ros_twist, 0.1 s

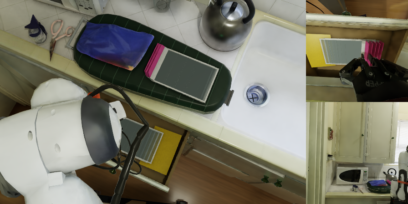R 357 117 -101, 1 -2 -100, 25 97 -2, 25. Camera 171 -82 997, 28 3 -96, 12 -99 0

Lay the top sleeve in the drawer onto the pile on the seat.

twist: {linear: {x: 0.001, y: 0.000, z: -0.031}, angular: {x: 0.00, y: 0.00, z: 0.00}}
gripper: {position: 0.025}
